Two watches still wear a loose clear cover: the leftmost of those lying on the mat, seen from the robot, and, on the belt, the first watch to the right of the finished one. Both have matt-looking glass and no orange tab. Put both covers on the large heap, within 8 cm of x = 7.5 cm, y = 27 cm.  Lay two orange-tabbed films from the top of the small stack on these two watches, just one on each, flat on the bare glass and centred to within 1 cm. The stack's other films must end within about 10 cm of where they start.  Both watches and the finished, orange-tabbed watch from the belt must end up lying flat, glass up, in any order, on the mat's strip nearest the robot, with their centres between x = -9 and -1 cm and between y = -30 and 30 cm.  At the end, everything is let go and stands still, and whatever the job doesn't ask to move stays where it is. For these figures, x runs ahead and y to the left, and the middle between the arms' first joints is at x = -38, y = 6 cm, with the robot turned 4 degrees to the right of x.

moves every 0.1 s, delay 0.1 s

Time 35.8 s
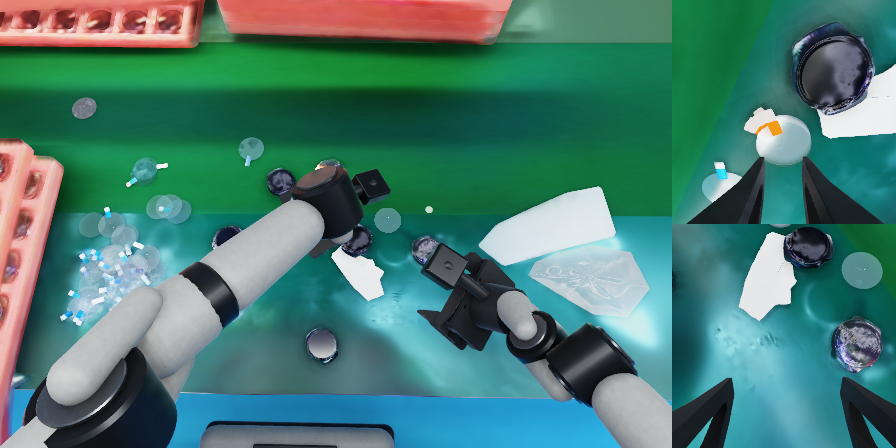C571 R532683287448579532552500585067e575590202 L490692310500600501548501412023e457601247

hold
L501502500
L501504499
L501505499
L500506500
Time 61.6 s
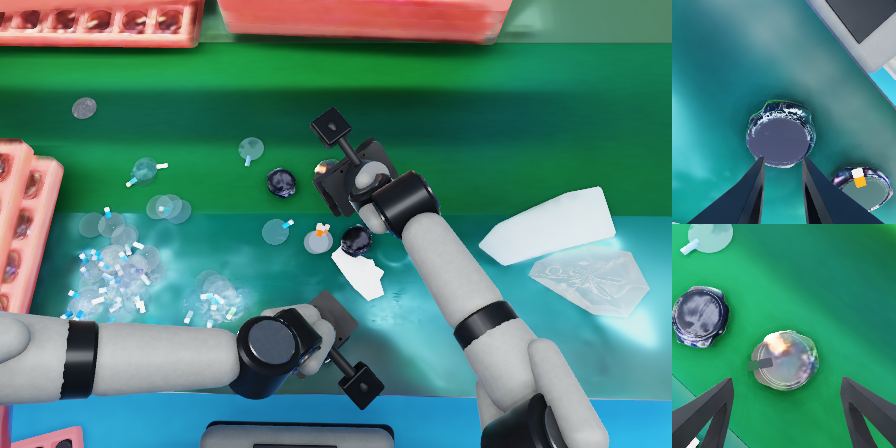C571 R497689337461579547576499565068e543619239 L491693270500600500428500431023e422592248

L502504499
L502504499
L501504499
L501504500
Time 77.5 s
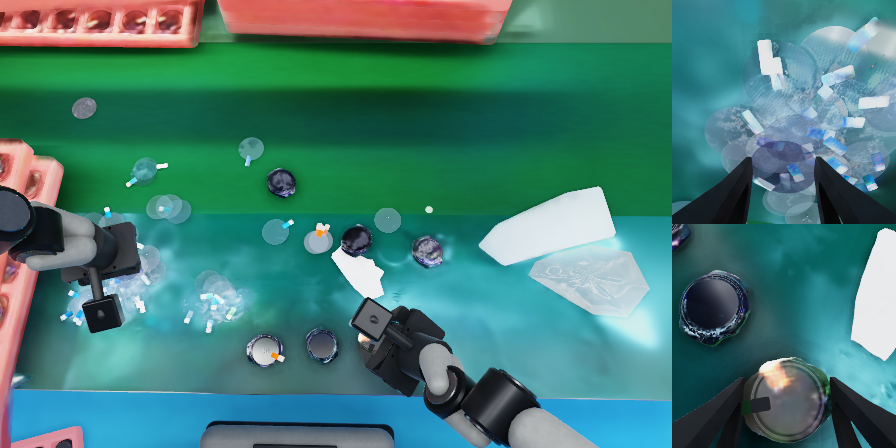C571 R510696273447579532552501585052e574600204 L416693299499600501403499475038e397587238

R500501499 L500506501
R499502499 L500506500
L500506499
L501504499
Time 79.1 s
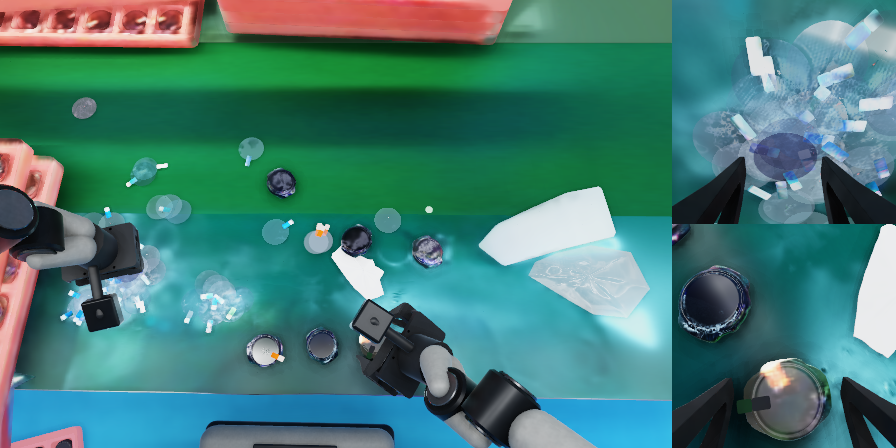C571 R511697272448579532552500585068e574600204 L415696299500600500403500477046e398589239

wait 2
R500497500 L504496501
R500495500 L509492501
R500493500 L512490501
R500491500 L513489502
R499493500 L507493501
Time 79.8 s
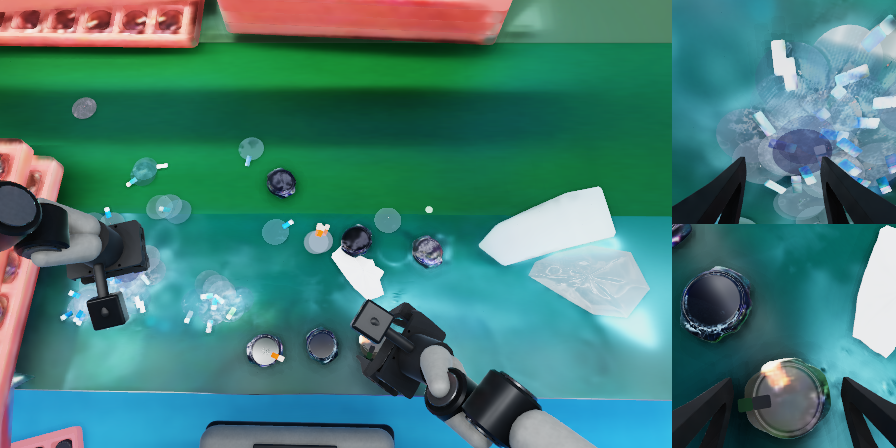C571 R511696273448579532552500585068e574600203 L419693299501600499403501477046e398587239

R499493499 L508495501
R500493498 L511496502
R500491499 L515496502
R500492499 L516496502
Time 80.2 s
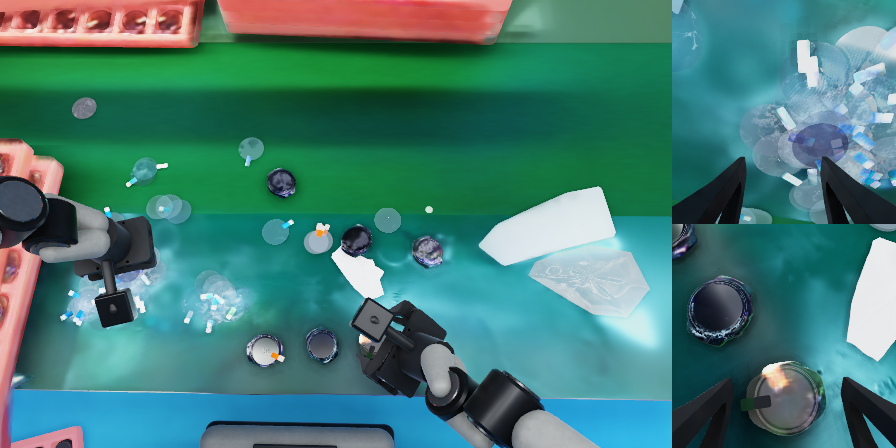C571 R511694273448579532552500585068e574598203 L422691300500600499403500477046e399587240

R499492498 L515496502
R499492498 L515496503
R500491498 L516495503
R500494498 L512496502
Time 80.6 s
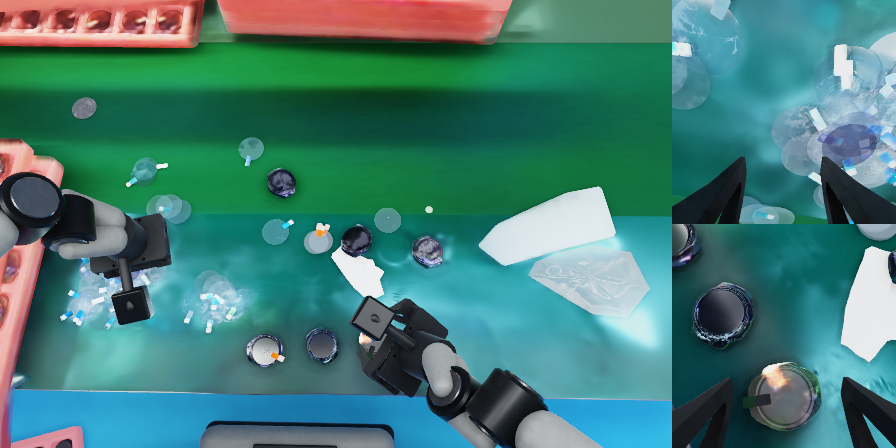C571 R511691273448579533552499585068e574596202 L428691301500600499403500477046e401586241

R503493498 L511497502
R506491498 L512499502
R509489499 L516499502
R508488499 L517499502
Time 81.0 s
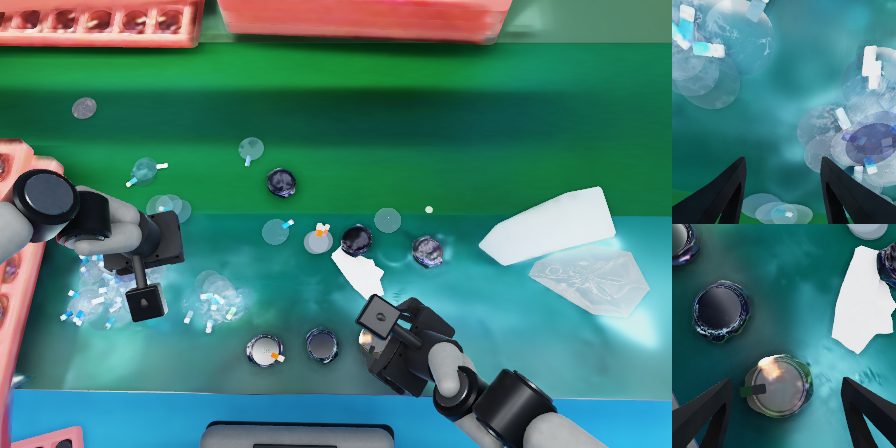C571 R514688273449579533553499585068e575593201 L434690302500600500403500477046e403587242

R507488500 L515499502
R507487500 L516499502
R508487500 L515500502
R505489500 L511500501
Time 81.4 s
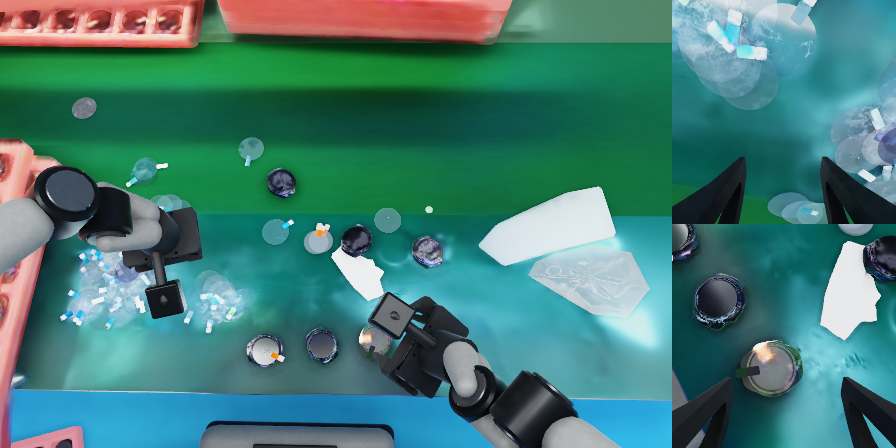C571 R517686272449580532553500585068e575590199 L440689302500600500402500478046e405587243

R507493501 L510500501
R509495501 L510501501
R514496502 L513500502
R518498502 L514500502
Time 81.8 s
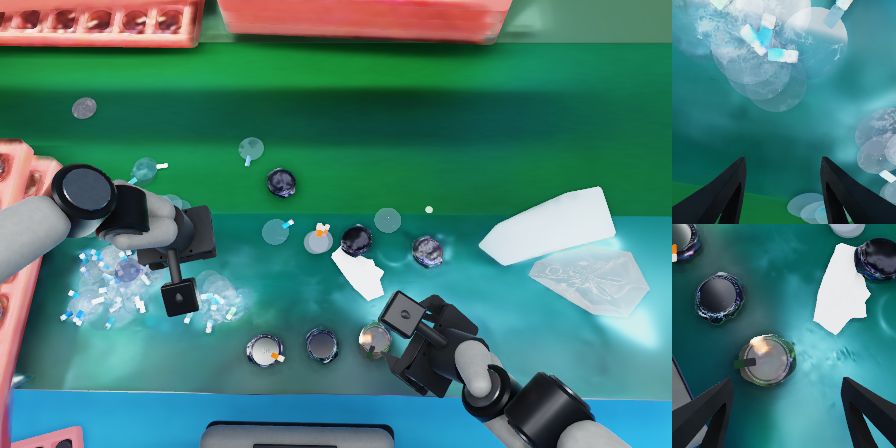C571 R520683273448579532552500585068e575587198 L444689303500600500402500478046e407588244

R517497501 L513500502
R516497501 L513501502
R516497501 L513501502
R516497502 L511501502
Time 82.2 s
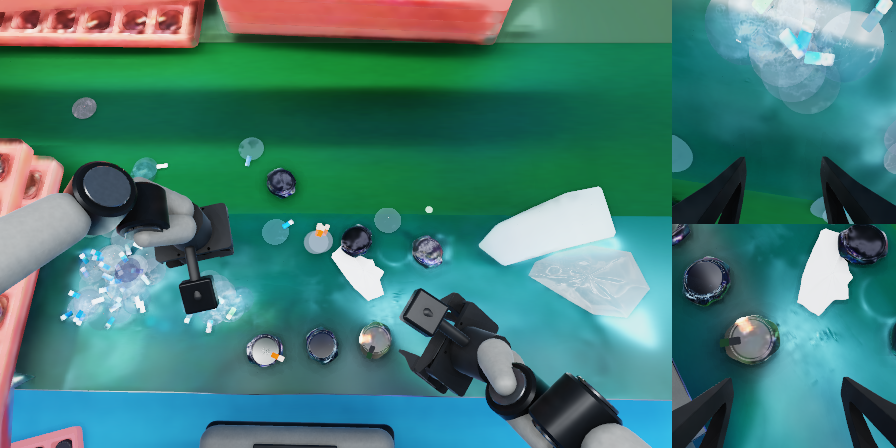C571 R527683273448579533552499585068e575585196 L451689304500600500402500478046e411589245

R512498501 L512500501500499501478
R510498501 L513500502500499501478
R509498500 L514500501500499501488
R510498500 L515500501
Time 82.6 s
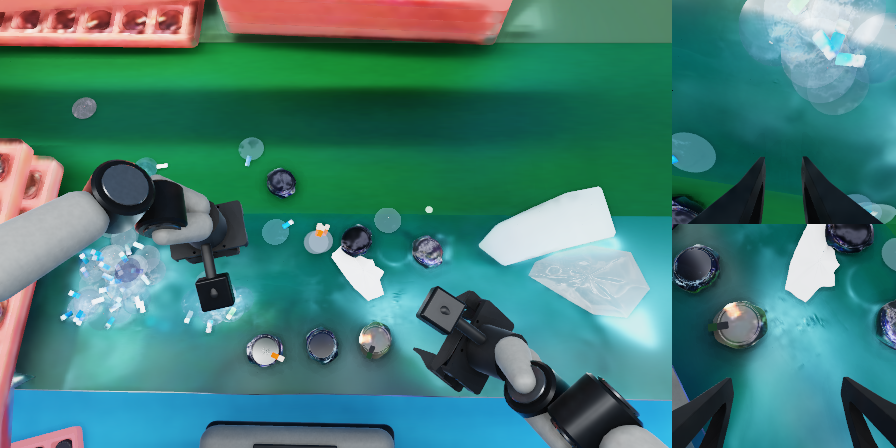C571 R531682274448579533552499585068e575584195 L456689305500600501402501478023e413590246

R511498500 L514501501
R510498501 L514501502
R510498501 L514501502
R507498500 L510501501
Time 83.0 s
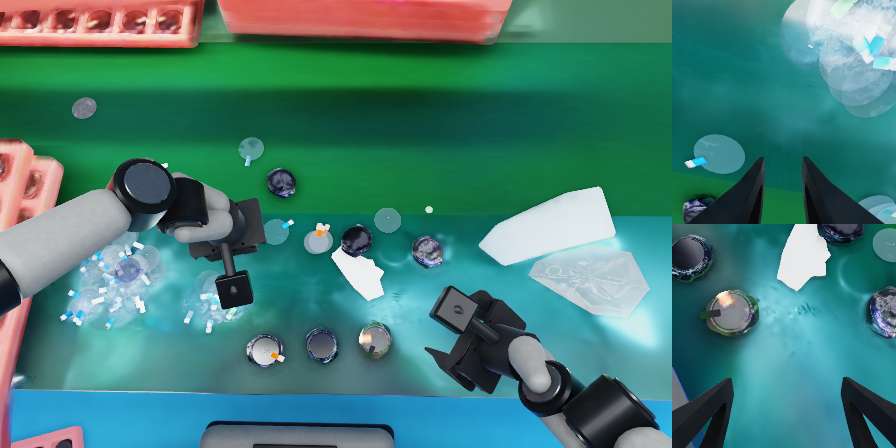C571 R534682274448579533552499585068e575583195 L461689306500600501402500478023e416591247

R503498500 L510500501e503506502
L511500501e504507502
L512502501
L514502500
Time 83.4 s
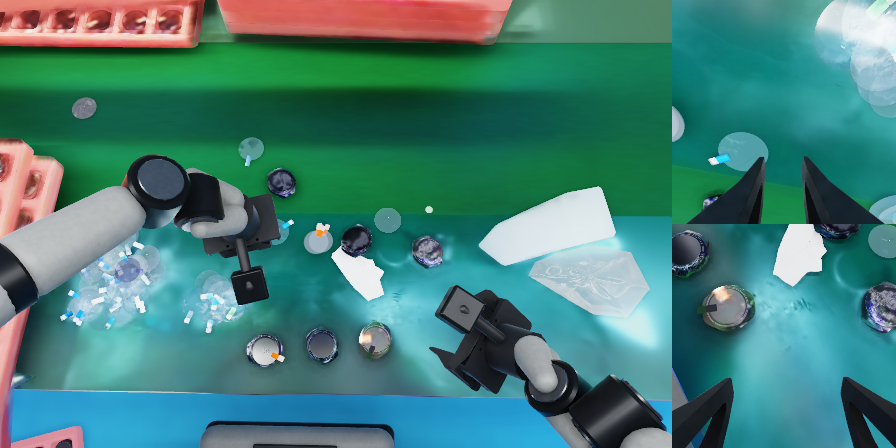C571 R535682274448579533553499585068e575583195 L467689307501600501403501477023e418592248

L513501503
L512500503
L513501502
L509501501
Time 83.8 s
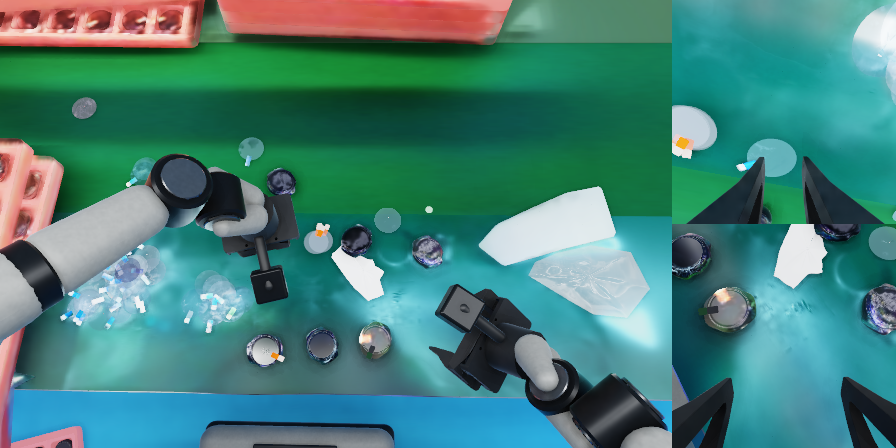C571 R535682274448579532552500585068e575582195 L473689307501600500403501477023e423594249

L509501502
L509502502
L511502502
L512502501
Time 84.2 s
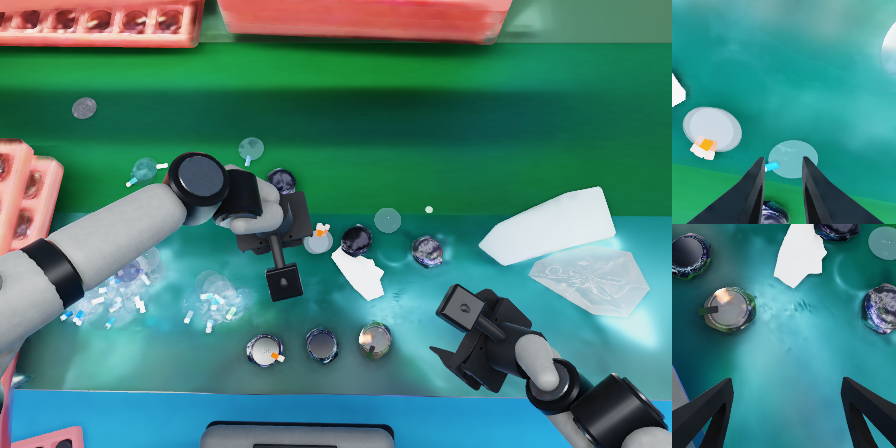C571 R535682274448579532552500585068e575582195 L477689308501600501403501477023e426595250

L510501502
L508501501
L507502500
L506502501
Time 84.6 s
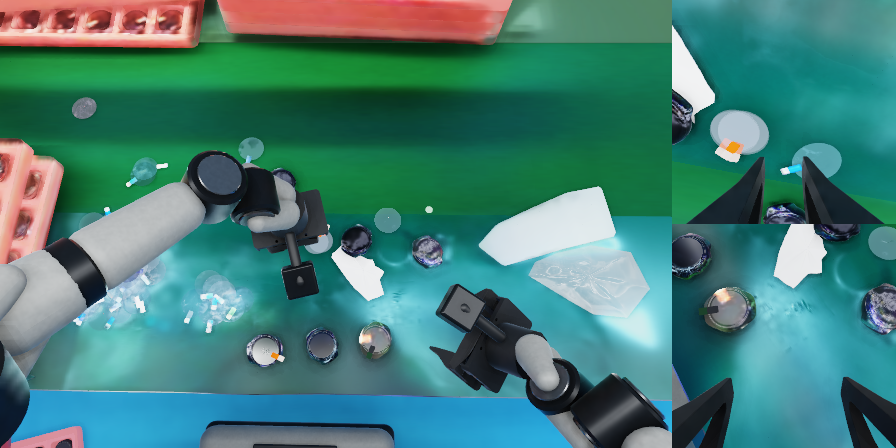C571 R535682274448579532552500585068e575582195 L483689309501600501403501477023e430597250

L505501501
L505501500
L503501499
L502503500
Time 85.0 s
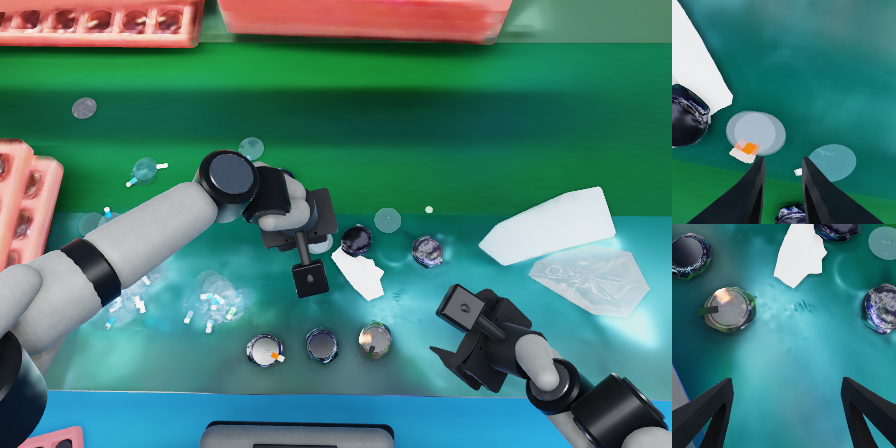C571 R535682274448579532552500585068e575582195 L486689309501600501403501477023e433598250

L501503500
L502504499
L502503499
L502504500
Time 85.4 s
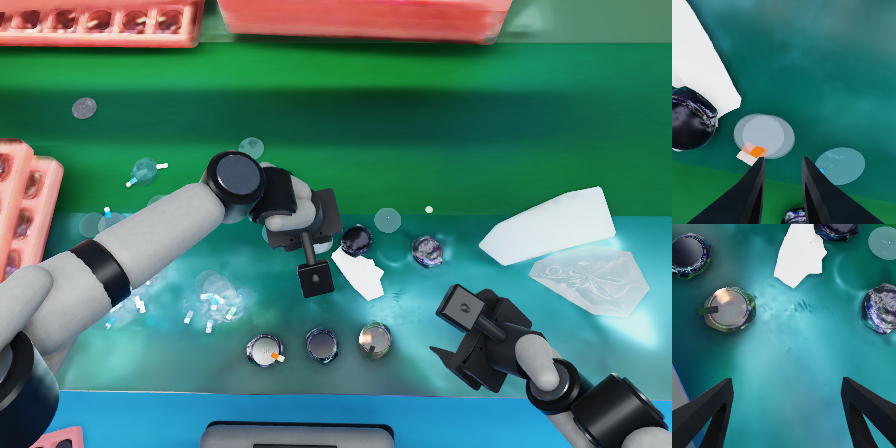C571 R535682274448579532552500585068e575582195 L487690310501600501403501476023e435599250

L501504500
L502504499
L502503499
L502503500
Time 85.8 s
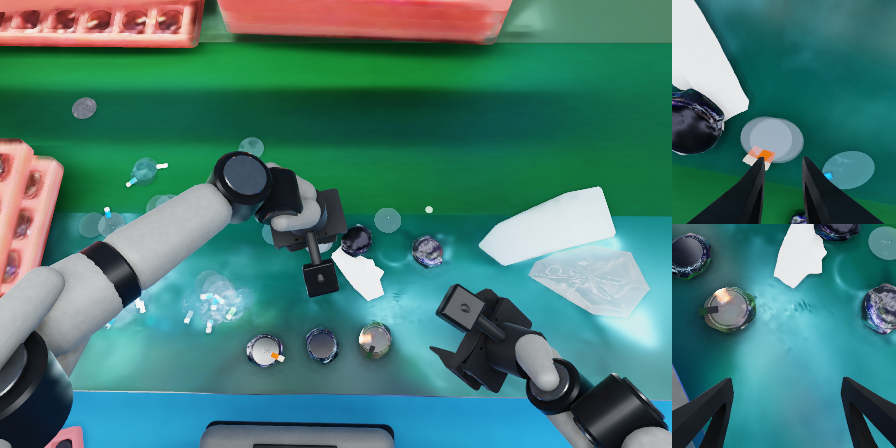C571 R535682274448579532552500585068e575582195 L488691310501600501403501476023e437600250

L502503500
L502504499
L501503498
L499502498
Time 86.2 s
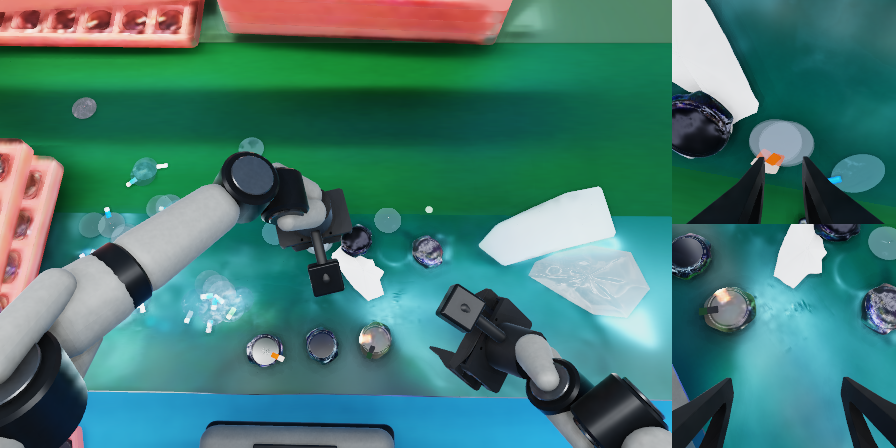C571 R535682274448579532552500585068e575582195 L490692310501600501403501477023e439600250

L497501499
L497501499
L497501499
L498501500
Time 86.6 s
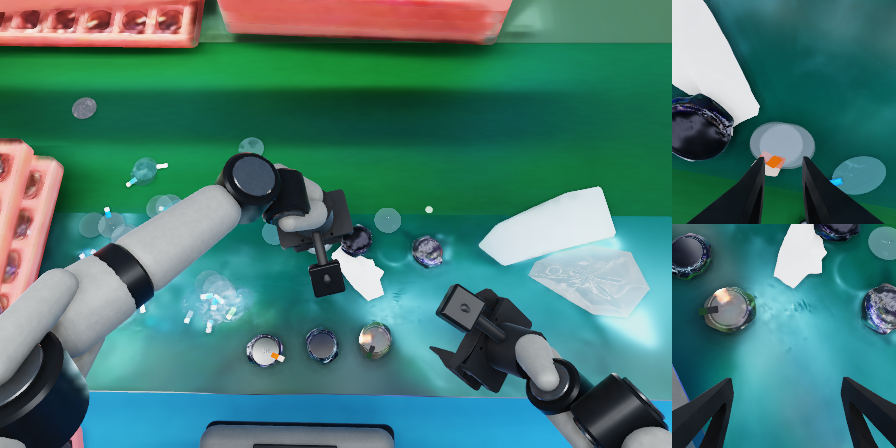C571 R535682274448579532552500585068e575582195 L490692310500600501403501477023e439601250

hold
hold
hold
hold
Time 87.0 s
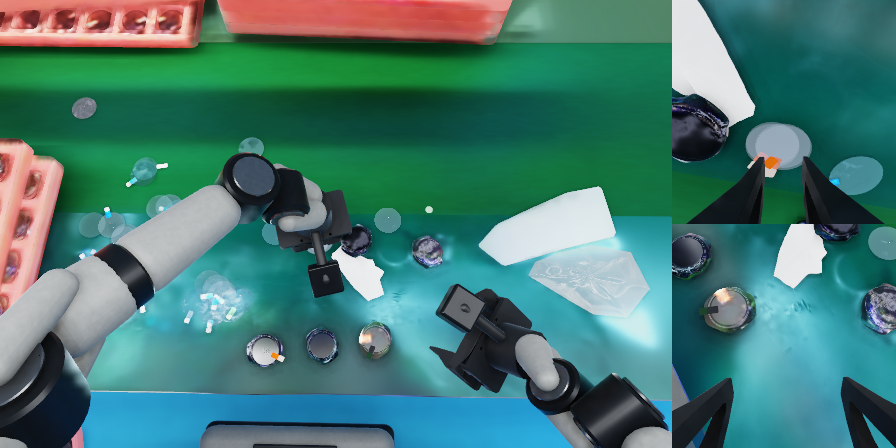C571 R535682274448579532552500585068e575582195 L490693310500600501403500477023e440601250

L501501500
L500504500
L500505500
L501506500
L503505500
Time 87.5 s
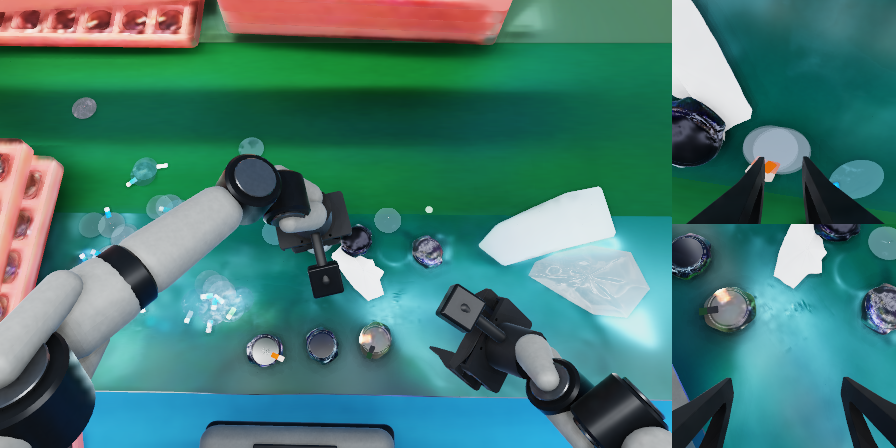C571 R535682274448579532552500585068e575582195 L489694310499600501403499477023e440602250

L503505500
L503505501
L503505501
L503505500
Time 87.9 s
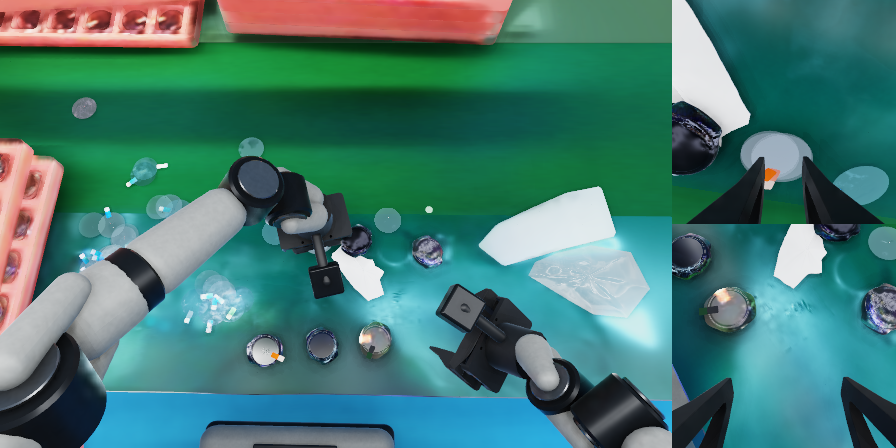C571 R535682274448579532552500585068e575582195 L489696310498600500403498476023e442603250

L504505500
L503506500
L500500500500500500500
L500500500
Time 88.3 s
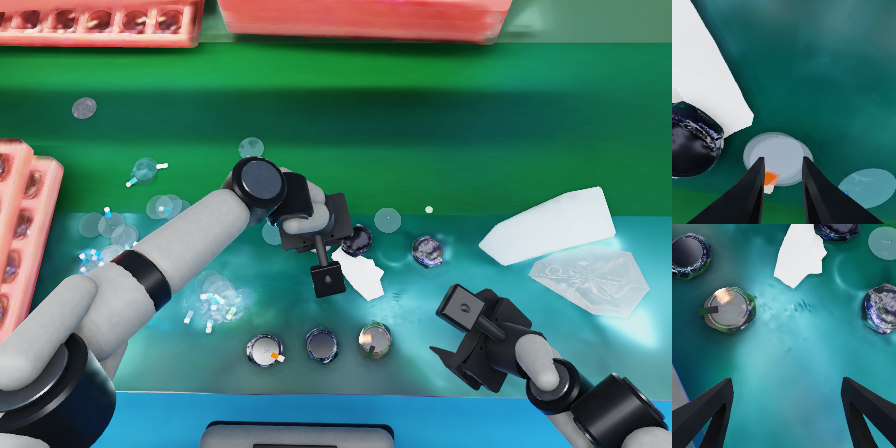C571 R535682274448579532552500585068e575582195 L490697311498600501403499477023e443603250

hold
hold
hold
hold
